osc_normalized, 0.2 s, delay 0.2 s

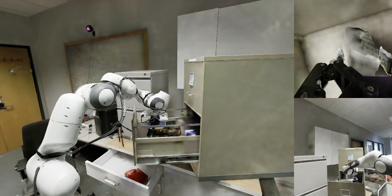R 600 -39 232, -22 29 -93, 94 33 -13, 65. Camera -180 -550 739, 82 53 -22, 54 -84 -4

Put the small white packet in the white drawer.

[-0.008, 0.010, -0.032, -0.002, -0.004, 0.006, -0.47]
